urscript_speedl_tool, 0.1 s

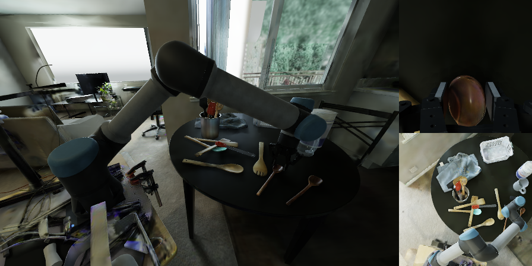R 366 416 463, -11 99 -11, 67 -1 -74, 35. Camera 444, -1 46 89, 100 3 0

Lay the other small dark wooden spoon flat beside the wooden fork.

speedl(in_tool([0.000, 0.000, 0.000, 0.04, 0.01, -0.02]), a=5)
rq_move(104)
